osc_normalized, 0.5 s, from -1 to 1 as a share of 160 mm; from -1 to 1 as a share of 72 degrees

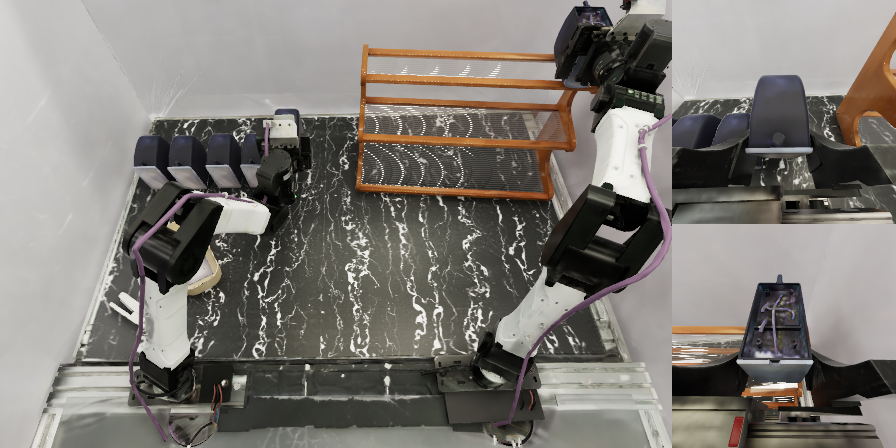R 519 -516 347, 98 -12 -16, -12 -99 -1, 74. L 516 88 148, 100 -2 -1, -2 -100 -2, 61. Camera -139 -20 849, 51 0 -86, -4 -100 -2

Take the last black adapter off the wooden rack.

[0.005, -0.003, -0.003, 0.000, 0.000, -0.002, 0.12, 0.004, -0.001, -0.149, -0.005, 0.014, 0.007, 0.13]
